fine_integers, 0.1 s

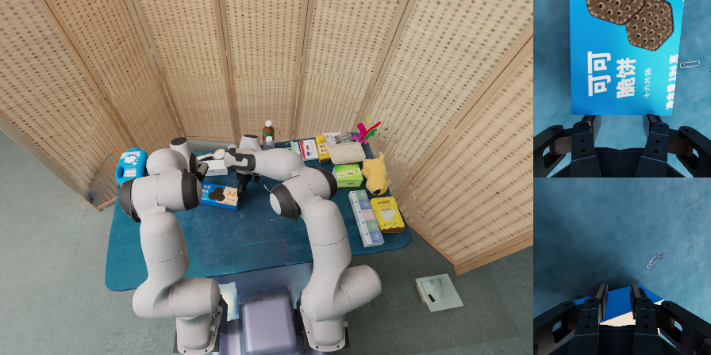R 507 93 37, -48 19 -86, -84 18 51, 25. L 556 317 41, -15 -4 -99, -97 20 14, 45. Camera -152 -15 1259, 54 -2 -84, -3 -100 0
50658,9260,3743,17378,-21898,-6709,2545,55551,31657,4062,19008,-23180,-1066,4528

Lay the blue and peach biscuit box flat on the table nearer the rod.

51056,7861,4698,17402,-22049,-6453,2556,55970,33130,4876,18859,-23147,-1047,4530
